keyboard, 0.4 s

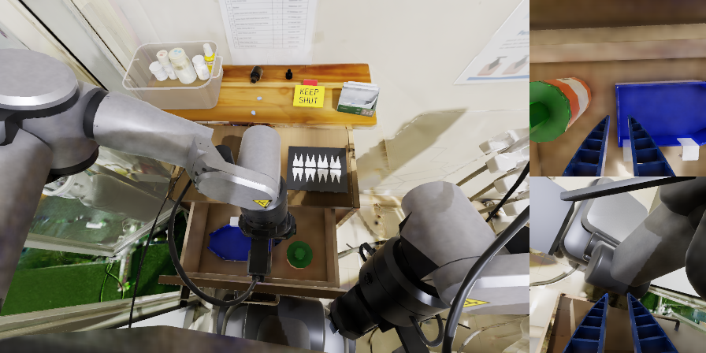R 95 505 -84, -26 86 -43, -87 -41 -29, 24. L -42 567 78, -2 96 -27, -100 -1 5, 23. Camera 444, -8 91 40, 100 9 0

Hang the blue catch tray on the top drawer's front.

L> f16 s4 x1
